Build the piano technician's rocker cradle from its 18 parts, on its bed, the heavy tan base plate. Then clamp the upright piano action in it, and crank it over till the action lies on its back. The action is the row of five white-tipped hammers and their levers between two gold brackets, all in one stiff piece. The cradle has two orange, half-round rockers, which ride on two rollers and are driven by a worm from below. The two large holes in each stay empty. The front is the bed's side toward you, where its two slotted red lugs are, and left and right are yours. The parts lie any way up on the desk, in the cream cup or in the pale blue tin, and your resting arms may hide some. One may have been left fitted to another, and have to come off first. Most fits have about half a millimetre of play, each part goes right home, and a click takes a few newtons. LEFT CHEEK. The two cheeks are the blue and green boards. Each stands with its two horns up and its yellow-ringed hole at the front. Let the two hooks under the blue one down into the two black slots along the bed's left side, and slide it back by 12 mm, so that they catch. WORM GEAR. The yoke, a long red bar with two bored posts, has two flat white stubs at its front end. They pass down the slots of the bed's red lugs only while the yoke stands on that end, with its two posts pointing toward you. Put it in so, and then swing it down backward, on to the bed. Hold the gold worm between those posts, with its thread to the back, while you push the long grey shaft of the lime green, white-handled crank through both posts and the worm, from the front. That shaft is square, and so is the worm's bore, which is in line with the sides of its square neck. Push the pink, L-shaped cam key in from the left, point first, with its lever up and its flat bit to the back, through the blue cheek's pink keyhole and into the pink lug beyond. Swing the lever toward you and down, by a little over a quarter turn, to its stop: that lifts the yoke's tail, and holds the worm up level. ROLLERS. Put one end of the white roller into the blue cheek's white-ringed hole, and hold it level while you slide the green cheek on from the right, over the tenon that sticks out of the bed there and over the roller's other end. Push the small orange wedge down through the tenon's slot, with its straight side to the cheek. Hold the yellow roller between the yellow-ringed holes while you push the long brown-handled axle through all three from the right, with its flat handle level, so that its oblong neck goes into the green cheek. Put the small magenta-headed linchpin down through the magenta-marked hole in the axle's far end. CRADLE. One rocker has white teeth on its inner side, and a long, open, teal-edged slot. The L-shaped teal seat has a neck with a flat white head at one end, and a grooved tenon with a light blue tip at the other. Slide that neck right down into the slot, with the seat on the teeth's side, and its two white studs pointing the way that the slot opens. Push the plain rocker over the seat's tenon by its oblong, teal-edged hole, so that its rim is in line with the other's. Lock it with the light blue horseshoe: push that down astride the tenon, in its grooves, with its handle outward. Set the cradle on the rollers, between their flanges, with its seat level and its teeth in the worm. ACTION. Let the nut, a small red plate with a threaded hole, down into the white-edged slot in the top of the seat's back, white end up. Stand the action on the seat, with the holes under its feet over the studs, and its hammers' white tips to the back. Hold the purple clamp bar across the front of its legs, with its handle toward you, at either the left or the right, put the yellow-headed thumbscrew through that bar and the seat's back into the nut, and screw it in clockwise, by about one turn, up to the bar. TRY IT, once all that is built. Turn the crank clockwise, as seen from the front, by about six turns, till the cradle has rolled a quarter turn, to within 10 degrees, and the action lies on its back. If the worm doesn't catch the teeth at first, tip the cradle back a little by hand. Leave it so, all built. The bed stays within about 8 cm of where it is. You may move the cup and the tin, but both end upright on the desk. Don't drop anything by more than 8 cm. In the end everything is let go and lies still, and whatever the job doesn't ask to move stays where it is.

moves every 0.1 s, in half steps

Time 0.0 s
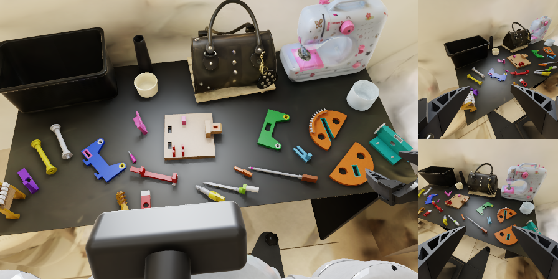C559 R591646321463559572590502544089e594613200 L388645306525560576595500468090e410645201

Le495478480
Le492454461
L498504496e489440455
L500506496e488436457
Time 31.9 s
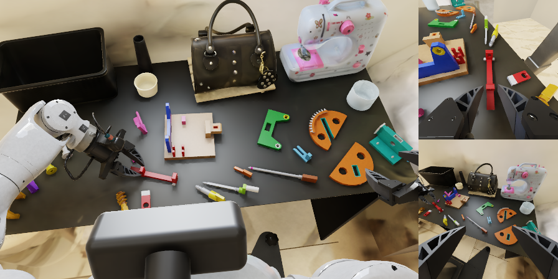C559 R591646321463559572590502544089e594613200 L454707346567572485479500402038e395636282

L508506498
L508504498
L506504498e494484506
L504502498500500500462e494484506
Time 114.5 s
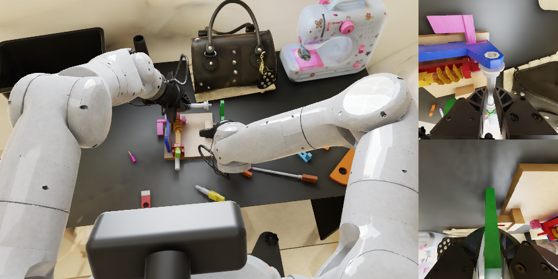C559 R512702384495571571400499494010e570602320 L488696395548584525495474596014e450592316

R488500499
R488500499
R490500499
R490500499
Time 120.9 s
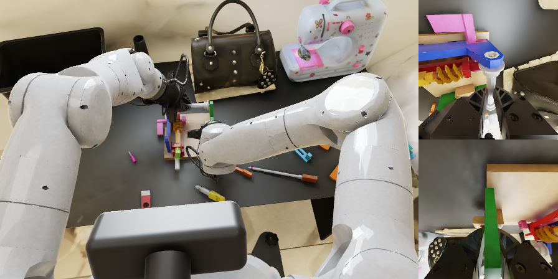C559 R504702383495570571400499494010e564604322 L488696395548584525495474596014e450592315

R492500500
R494500500
R496500500
R496500500
R496500500
R496500500
R496500500
R496500500
R496500500
R496500500
R496500500
R496500500
R496500500
R496500500
R496500500500498500514 L500500500500500498514
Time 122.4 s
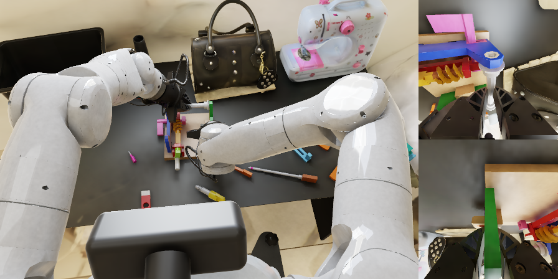C559 R504702383495570571400499494011e563604322 L488696395548584525495474596014e450592315

R496500500500498500509 L500500500500500498509
R496500500500500500505 L498502500500498500506
R504502500
R504502500
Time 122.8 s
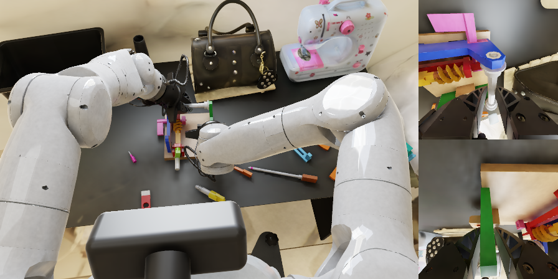C559 R503702383495570571400499493019e563604322 L489697395548584525495474596022e450592315

hold
R504496496 L496492500
R503492490 L492486498
R503478476 L482466493
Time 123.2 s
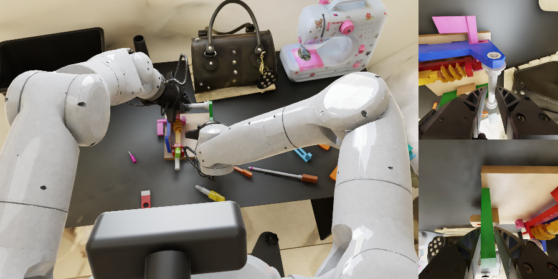C559 R503700382495570571400499493019e564602322 L488695394548584525494475597022e450589315

R506466464 L475452489
R509454454 L474454493
R511448447 L478464497
R525454441498486498504 L486482499
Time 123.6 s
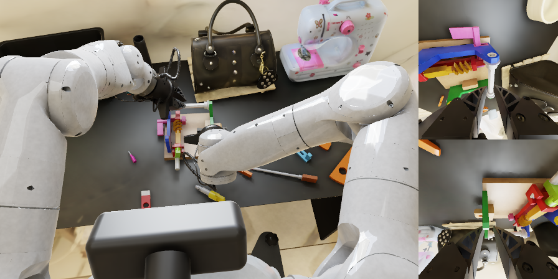C559 R503690372492570571400499491019e569595320 L484688392548584525494474596022e448582314

R540462438496472498500 L492492502
R574492432492454496505
R588514427490436495500
R608542426492434496505
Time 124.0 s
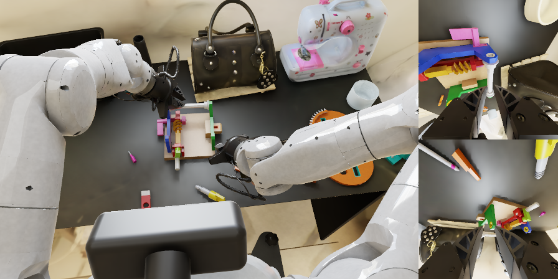C559 R513688358465572559413499450025e589586308 L483687392548584526494474596022e448581314

R608556428498432498500
R604572436500440500500
R597578449502450500500
R570562468504466500500
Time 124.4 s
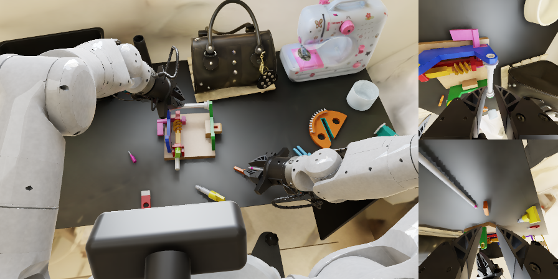C559 R529700345441571539444499417027e601587297 L483687392548584526494474596022e448581314

R549548479502482500500
R523526489500492500500
R516514497
R508504500
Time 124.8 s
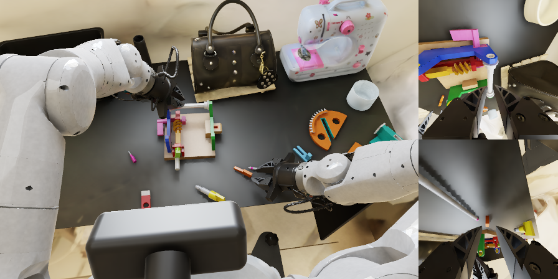C559 R533705343438570536450500414027e601589298 L483687392548584525494474596022e448581314

R506502500
R506504500
R506504500
R506502500
hold
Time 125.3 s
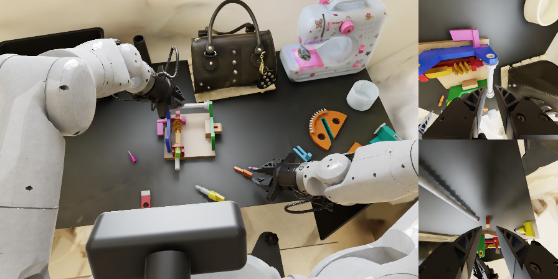C559 R534705343439570536449500414027e601589298 L483687392548584525494474596022e448581314

hold
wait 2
R496506502
R494510506
R485516509
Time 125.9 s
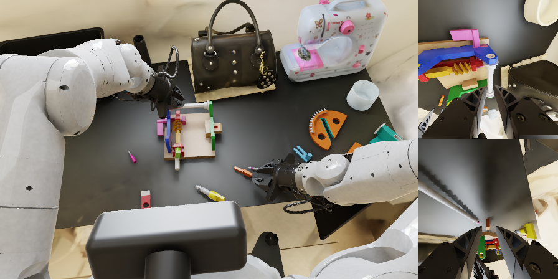C559 R533707344439571536449499414027e600590299 L483687392548584525494474596022e448581314

R481520513
R481518511
R483516509
R488510507
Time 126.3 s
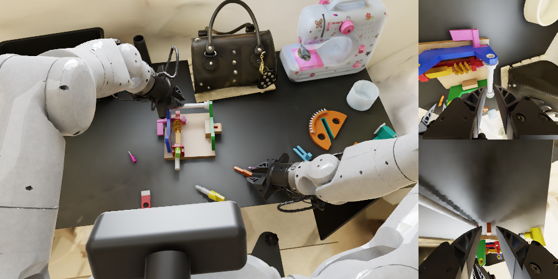C559 R530710346439571536449500414027e598593303 L483687392548584525494474596022e448581314

R492506506
R496502504
R496502502
R496500502502500500472
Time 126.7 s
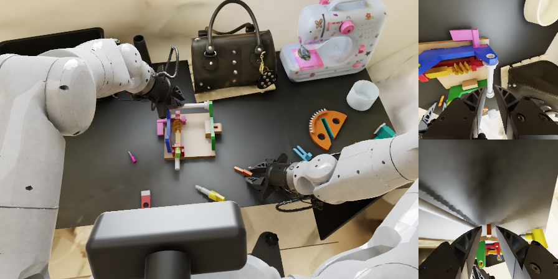C559 R530711346439571536449500414021e597594303 L483687392548584525494474596022e448581314

R496500502502500500472
R496500500500500500487
R496500498500498500493
R498500500500498500493
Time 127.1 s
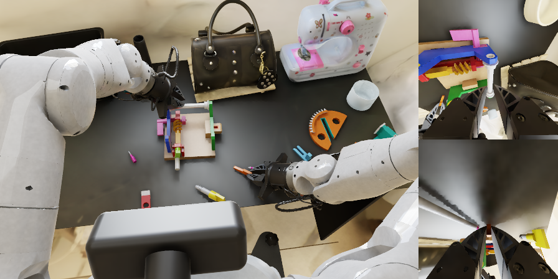C559 R529711346439570536449500414008e597594303 L483687392548584525494474596022e448581314

R498500500500500500493
R500494500
R500488500
R502476500
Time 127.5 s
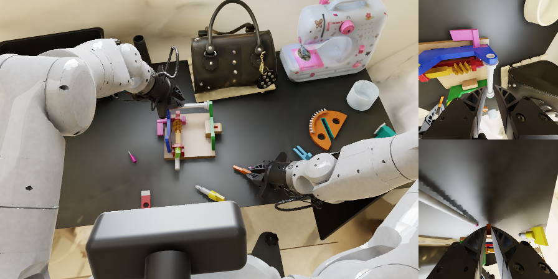C559 R529709346439570536449500414008e597593303 L483687392548584525494474596022e448581314

R502466500
R500468500
R500476498
R502488496
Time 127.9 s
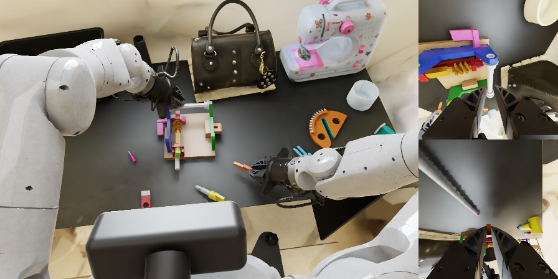C559 R529704347439570537449501414008e599589300 L483687392548584525494474596022e448581314

R502496498
hold
hold
R498498504490508505493 L488498491
R495494512481516509493 L479496485502498504500
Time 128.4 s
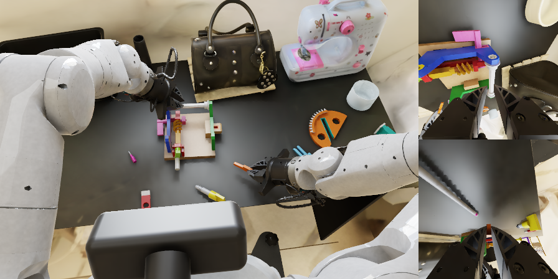C559 R529703346439571535445494416008e599589300 L482687391548584525494474596022e448579313

R486486529465530518493 L452492471504496508500
R482482537448542525493 L436488458503496510500
R477476547442550527493 L427486454503494512500
R475474551438554527493 L426482456503494512500
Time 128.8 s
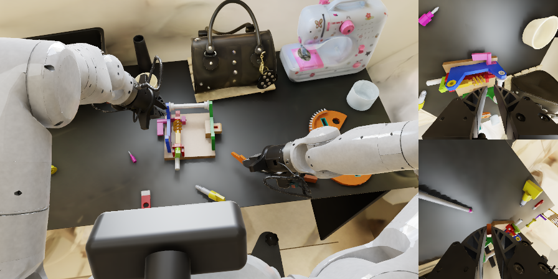C559 R525700353437573526427455449008e598590301 L469686382540587529493472596022e448570310

R473474551436554526493 L446486467502496508500
R475474551437554524493 L463490480502496506500
R475476549435554520493 L484496491
R475478551433554516493 L496498498
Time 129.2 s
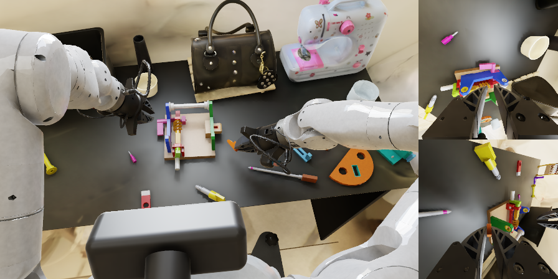C559 R520695362433573516428431512008e594591305 L462684378537588530492471595022e447565307

R475478551433554514493
R475478551433554512493
R477480547437550508493
R484486531462532506493e475508519
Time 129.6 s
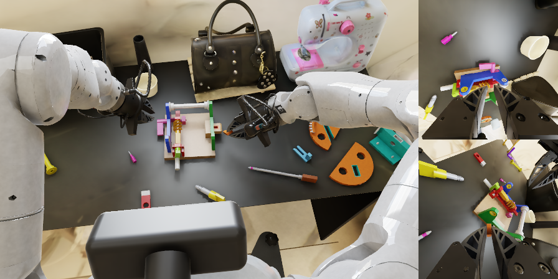C559 R516691370431572508449445566008e586592312 L462684378536588530492471595022e448565307

R484484531458534506493e475512517
R482484537436548504493
R473476551430554504493
R473484545440548503493
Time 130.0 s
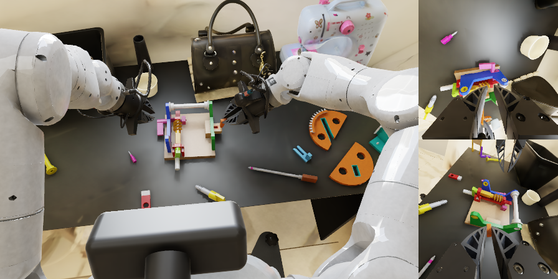C559 R512688377430572499479481596008e578595316 L462684378536588530492470595022e448565307

R480494537450538501493
R485510523468524500493
R489522515486512499493
R494522504494504500493
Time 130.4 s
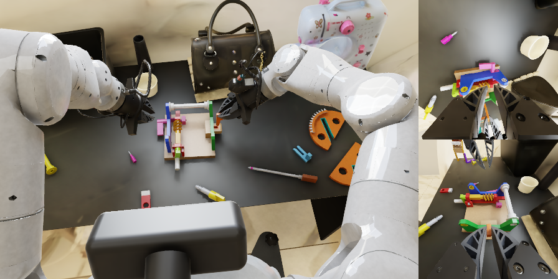C559 R509690381430571495494501600008e572602320 L462684378536588530492470595022e448565307

R496516502
R498506500
R498502500
hold
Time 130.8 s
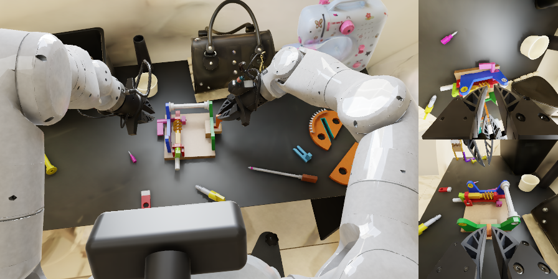C559 R509692382430571495495502600008e571603320 L462684378536588530492470595022e448565307

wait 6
R500502500
R498504500
R498506498500498500493
R498508498
R500512500
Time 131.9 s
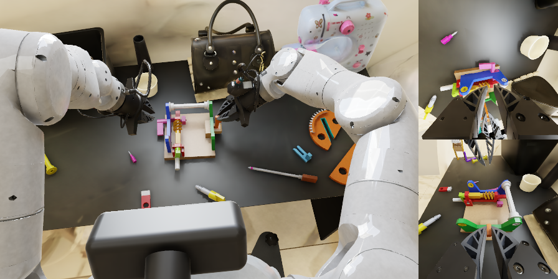C559 R509693381429571494494502600008e570604320 L462684378536588530492470595022e448565307

R500512500
R500516500
R500518498
R500512498
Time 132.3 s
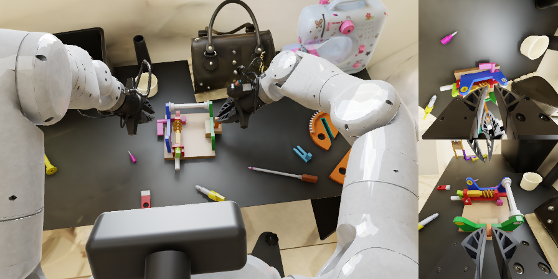C559 R508695382429571495494501600008e569606320 L462684378536588530492470595022e448565307

R500508498
R502506498
R502504498
R502504498
R502504498
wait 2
R500504500
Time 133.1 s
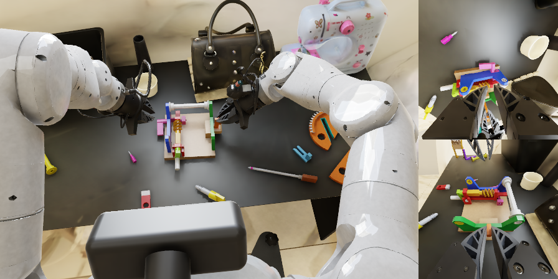C559 R508696382429571495494501600008e569607320 L462684378536588530492470595022e448565307

R500506500
R500510498
R500512498
R500516500
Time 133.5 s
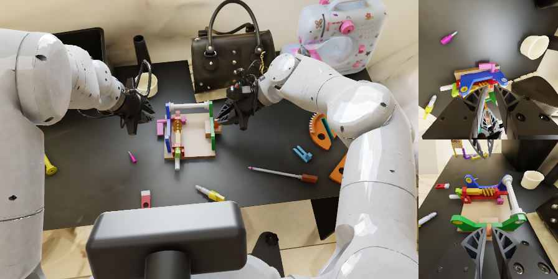C559 R508698382429571495494501600008e568608320 L462684378536588530492470595022e448565307

R498518500
R500518498
R500516498
R502512498
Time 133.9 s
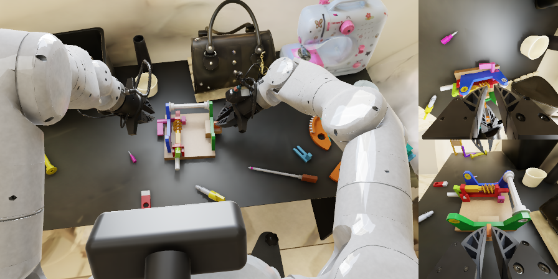C559 R508700382429570495494501600008e567610321 L462684378536588530492470595022e448565307

R502508498
R502508498
R502508498
R502506498
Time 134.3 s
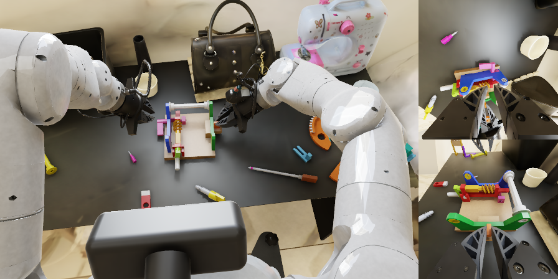C559 R508700382429570494493501600008e566611321 L462684378536588530492470595022e448565307

R502506498
R502508498
R502508498
R502506498
R502506498
R502508498
R502508498
R502506498
R502506498
R502508498
R502508498498500498514
R502506498498500498509
R502504498498500500505
R500496502
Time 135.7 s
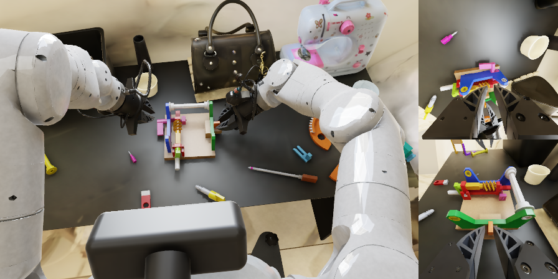C559 R508702381430571493493503600016e566612321 L462684378536588530492470595022e448565307

R498496504
R498498502
R504494502
R510490501
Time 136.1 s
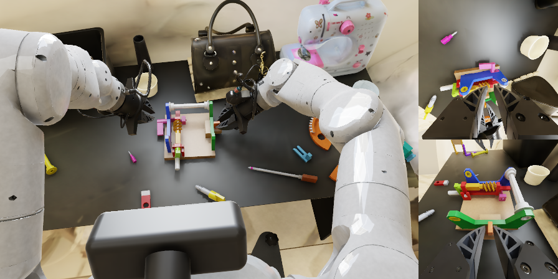C559 R509701381430571493493503600016e567610320 L462684378536588530492470595022e448565307

R526478499504502498500
R540470494506502496500
R566478474515510489500
R579492452523516481500
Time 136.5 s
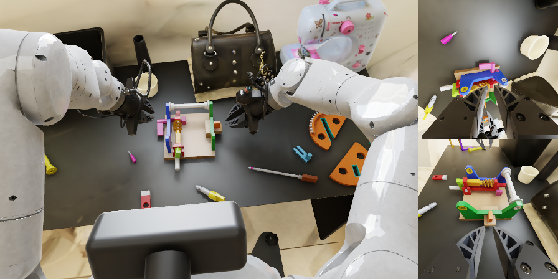C559 R518697379434575505499493600016e578600316 L462684378536588530492470595022e448565307

R589504423529518478500
R589514409536522474500
R590518399538524472500
R586518397536522472500e596496395
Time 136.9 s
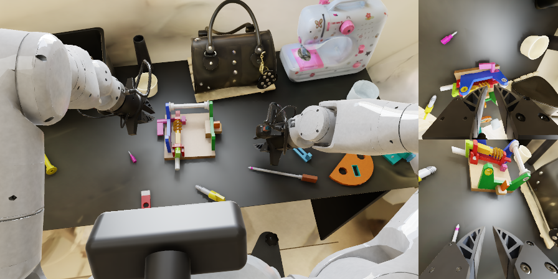C559 R539700364456582537510463593016e599588299 L462684378536588530492470595022e448565307

R586520401534524470500e584520397
R584520405536526472500
R577520406534522472500
R577522408530522472500
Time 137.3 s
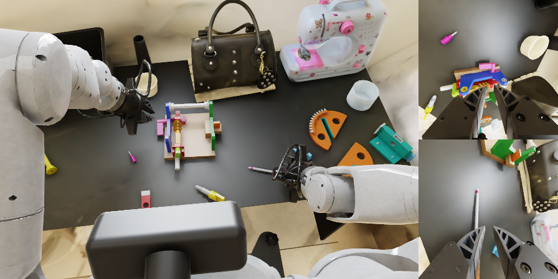C559 R557703347483574565512436576016e612594282 L462684378536588530492470595022e448565307

R556518431519518481500
R537518448509512488500
R517506479506506492500
R505506490
